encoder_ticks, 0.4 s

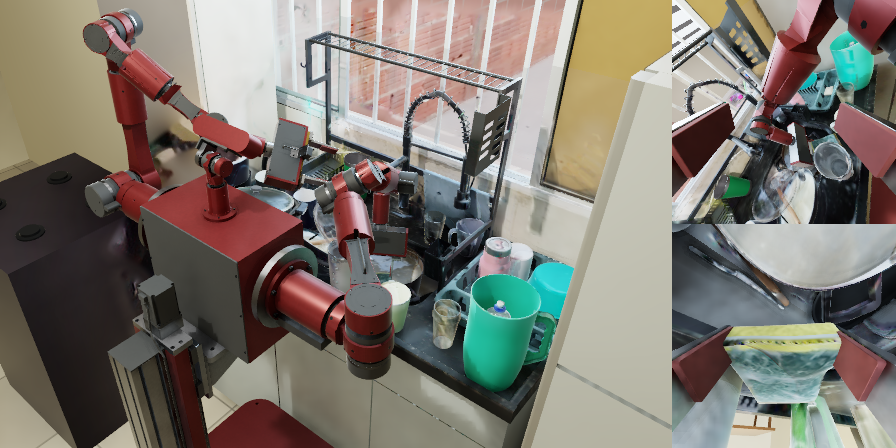R joints 3 135 -121 -42 -144 73 -11, 473 -73 22, -22 -14 -97, 54 -84 0, 72. L joints -88 89 26 -129 136 -25 74, 329 -17 422, 65 -68 -34, -72 -41 -56, 85. Camera -634 -850 1125, 63 53 -56, 64 -76 0
2084,3586,676,1573,412,2877,1924,72,1041,3062,2348,586,3592,1767,2886,85

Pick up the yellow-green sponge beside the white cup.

2191,3597,741,1455,436,2774,1837,65,1041,3062,2348,586,3592,1767,2886,85
